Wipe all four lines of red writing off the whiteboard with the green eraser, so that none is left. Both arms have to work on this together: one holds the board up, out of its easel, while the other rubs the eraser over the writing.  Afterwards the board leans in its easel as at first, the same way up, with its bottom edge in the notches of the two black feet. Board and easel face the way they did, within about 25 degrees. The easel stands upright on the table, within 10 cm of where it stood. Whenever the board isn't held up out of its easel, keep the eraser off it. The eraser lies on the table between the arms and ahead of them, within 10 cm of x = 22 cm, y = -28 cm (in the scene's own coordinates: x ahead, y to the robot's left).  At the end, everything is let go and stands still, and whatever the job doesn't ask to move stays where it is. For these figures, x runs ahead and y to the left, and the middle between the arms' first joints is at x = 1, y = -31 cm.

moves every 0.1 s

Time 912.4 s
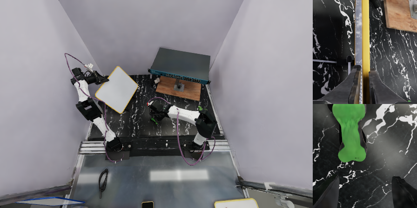C561 R498724342473592529570498571051 L394684411565534568565429473006

R505493497 L500512499502498504495
R504493497 L499511501502498503495
R503495498 L498512501502498502495
R502498499 L498512501502498502495
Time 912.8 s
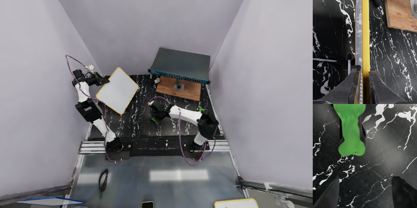C561 R499721342472592529569499572051 L395685410564533570566430473006

L498513502
R500503499 L497513502
R500502500 L497514503
L497514503
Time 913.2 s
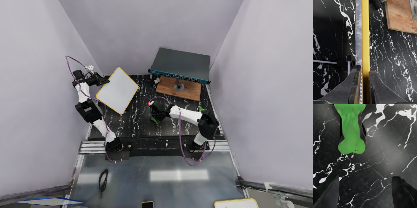C561 R500721341472592528569499573051 L395684409563532571566430472006

L497514503
L497514503
L497513502
L497513502
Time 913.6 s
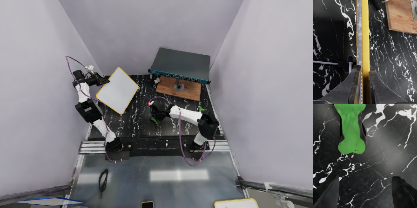C561 R500721341472592528569499573051 L395685410563531571566431472006

L497512501
L498512501
L498511501
L498511500
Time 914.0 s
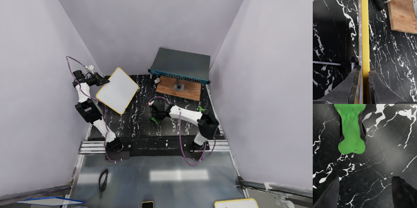C561 R500721341472592528569499573051 L394685410563532571567432471006

L499510500
L500509500497499499495
L500509499497499499495
L500508499497500498495
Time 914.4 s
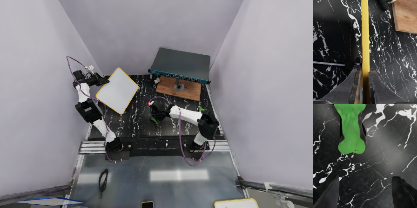C561 R500721341472592528569499573051 L393686411561532572569434471005

L502506498496500497495
L503504497496500497495
L504504497496500497495
L504503497496501497495
L504503497496501497495
L504502497497500498495
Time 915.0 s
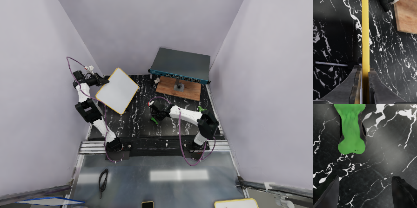C561 R500722341472592528569499573051 L393687411561532572569434471005

L504502497497501498495
L505501497497501498495
L505502497497501498495
L504501497497501498495
L504501497497501498532
L505501497497501498532
L504500498498500498528
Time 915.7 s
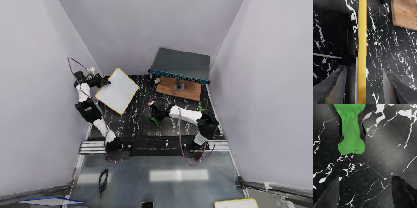C561 R500722341472592528569499573051 L395690409563535569566428477035

L499491503504500502500
L496487505507499503500
L496487505507500503500
L496487505507500503500
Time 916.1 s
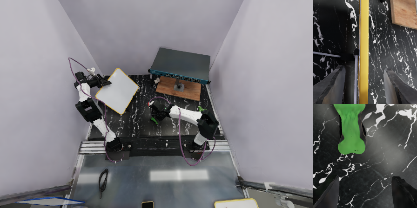C561 R500722341472592528569499573051 L395691409563535569565428477036

L489478504509500509509
L482469503511500515509
L477457499513500521512
L476454495512499525506
